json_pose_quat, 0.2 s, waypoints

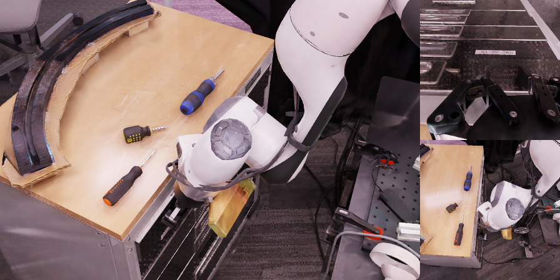R 538 264 -86, 40 -10 -91, 10 99 -7, 44. Camera 199 846 827, 28 -63 -72, -91 -41 0
{"arm": {"position": [0.538, 0.264, -0.086], "rotation": [0.206, 0.041, 0.977, -0.044], "gripper": 0.044}}

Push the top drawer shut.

{"arm": {"position": [0.552, 0.267, -0.095], "rotation": [0.205, 0.040, 0.977, -0.050]}}
